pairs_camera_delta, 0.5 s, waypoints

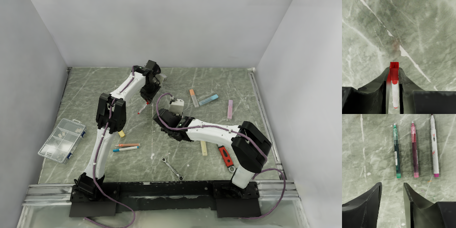R -8 49 983, -9 -28 95, 99 11 13, 32. L -117 -73 1124, 12 30 95, 82 51 -27, 11. Camera 968, 3 -52 -85

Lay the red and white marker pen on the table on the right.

R: position x=-34 y=+29 z=-24 rotation rx=+5.0 ry=-7.3 rz=+13.4 grip=+1 | L: position x=+17 y=+19 z=-64 rotation rx=-4.2 ry=+0.9 rz=-10.7 grip=-11
